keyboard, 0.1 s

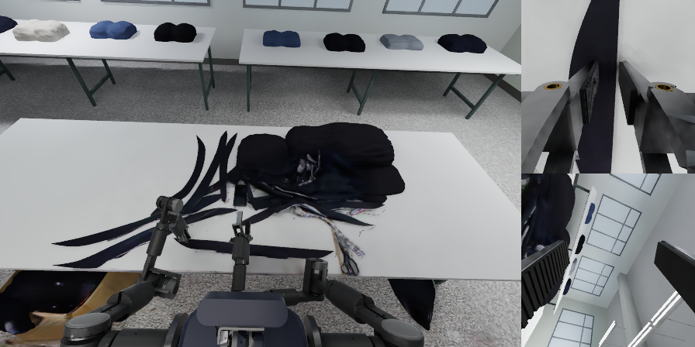R -42 876 540, 3 -4 100, -38 -92 -2, 75. L -358 1193 589, 14 99 -3, 7 2 100, 20. Camera 1211, 2 74 67, 100 -3 0

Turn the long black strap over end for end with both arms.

L> x7
